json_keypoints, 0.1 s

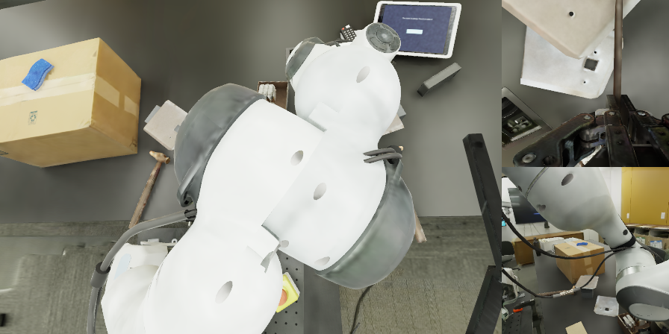R 571 -267 166, 13 25 -96, -87 50 1, 10. Camera 147 -203 954, 28 20 -94, 3 -98 -20
{"arm": {"points": [555.7, -296.8, 280.8, 584.3, -274.8, 165.4, 558.5, -259.9, 165.7]}}

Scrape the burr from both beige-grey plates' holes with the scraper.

{"arm": {"points": [556.4, -297.3, 280.4, 580.7, -271.2, 165.4, 563.1, -261.6, 165.6]}}
